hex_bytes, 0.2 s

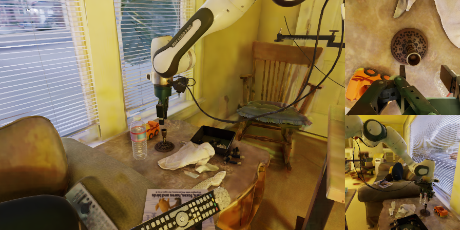R -47 403 861, -2 100 -1, -16 -1 -99, 54. Camera 544, -1 40 91, 100 1 0

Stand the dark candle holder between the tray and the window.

8028088527FD8027F3635
